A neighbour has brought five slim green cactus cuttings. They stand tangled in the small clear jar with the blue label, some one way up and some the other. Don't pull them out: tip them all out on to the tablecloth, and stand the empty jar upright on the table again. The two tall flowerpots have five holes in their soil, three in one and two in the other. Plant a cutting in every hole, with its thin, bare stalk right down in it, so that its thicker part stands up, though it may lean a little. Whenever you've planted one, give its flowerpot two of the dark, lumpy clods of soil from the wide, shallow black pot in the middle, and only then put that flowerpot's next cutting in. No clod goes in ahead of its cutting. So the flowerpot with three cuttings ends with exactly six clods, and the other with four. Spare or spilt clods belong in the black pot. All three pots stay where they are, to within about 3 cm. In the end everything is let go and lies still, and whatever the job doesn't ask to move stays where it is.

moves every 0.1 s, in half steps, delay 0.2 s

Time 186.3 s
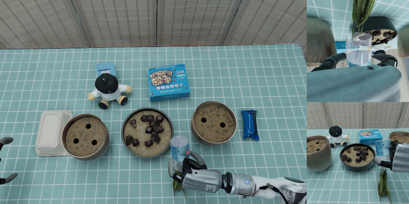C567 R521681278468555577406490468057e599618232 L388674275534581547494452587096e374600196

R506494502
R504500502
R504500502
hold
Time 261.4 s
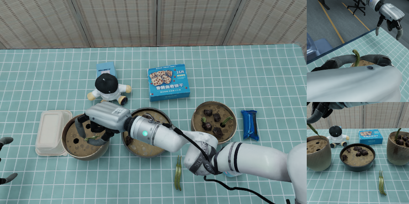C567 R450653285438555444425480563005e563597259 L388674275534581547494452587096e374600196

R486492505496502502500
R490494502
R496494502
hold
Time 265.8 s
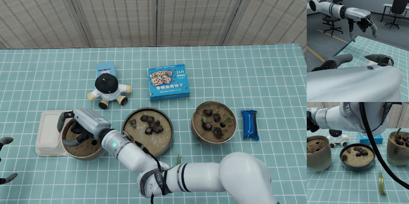C567 R430660290415531457453493588025e541610259 L388674275534581547494452587096e374600196

hold
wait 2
R534486492508496492500 L521474525498504504500
R569472485515492483500 L542450552494506506500
R597476488519492479500 L563436573494510508500
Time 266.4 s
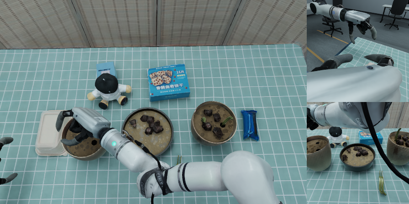C567 R432659288417534456451493587025e544605259 L389673276534582546495453588096e374597198

R607492485523490475500 L569442577491510512500
R611510479523488473500 L579450580489512512460
R611514481523488475500 L583456580489512512460
R609522481523488475500 L589470574487512511463
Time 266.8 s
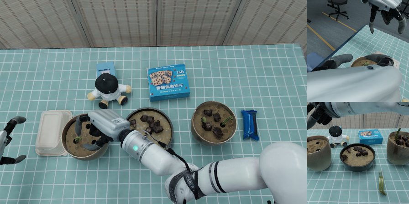C567 R452657284428554457443488581025e557593260 L403661292530587539505458591074e377585208

R609526481523488475500 L597478572487514511483
R607528479523488475500 L603490567487514513494
R609532479521488475500 L607498563487514513500
R607532479521488475500 L616514551485516511500
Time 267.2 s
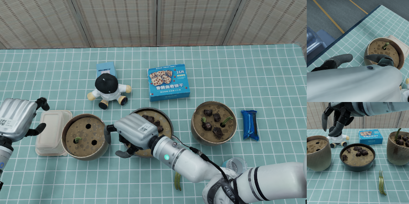C567 R474662279443573462433486573025e570586256 L420657307523593529518467593035e384578222

R607534479523488475500 L614522545485516513500
R605532479523488475500 L615536531483516515500
R607532479521488475500 L613544523483516515500
R607532479521488475500 L612558509485514513500
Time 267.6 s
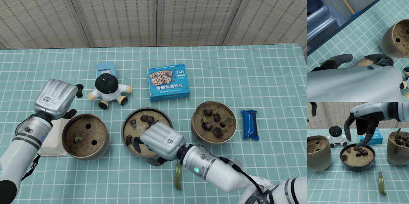C567 R495669275461587471425488564025e580581251 L443661316515597517531479593035e397577238

R607532477523488475500 L606564501487514513500
R607530477523490475500 L599576490487514513500
R607528477521490475500 L591580488487512511500
R607522477521488475500 L577594483490510510500
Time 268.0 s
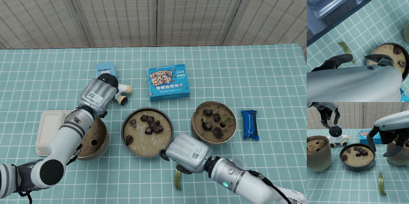C567 R517676270480597484417492556025e589579244 L464674317506600507541491591035e414583251

R605520479521488475500 L565598483492510510500
R585514484517492481500 L537586484494506508500
R565508487513494487500e523496469 L520566491
R532502493508496492500 L506534498
